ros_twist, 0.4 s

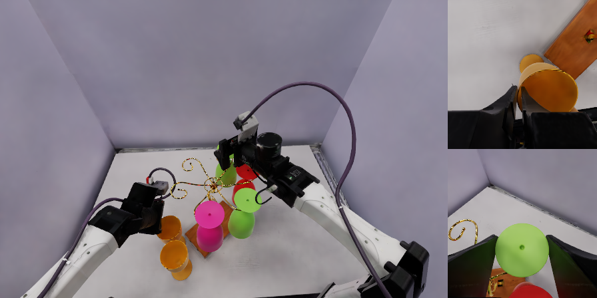R 401 -25 369, 81 57 -15, 57 -82 -3, 74. L 249 213 157, 50 -9 -86, -17 -99 1, 5. Camera -51 6 831, 69 -3 -72, -5 -100 0

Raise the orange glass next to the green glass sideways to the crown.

right_twist: {linear: {x: 0.015, y: 0.027, z: 0.002}, angular: {x: -0.07, y: 0.10, z: 0.03}}
right_gripper: {position: 0.062}
left_twist: {linear: {x: 0.000, y: -0.001, z: 0.011}, angular: {x: 0.00, y: 0.01, z: 0.00}}
left_gripper: {position: 0.000}
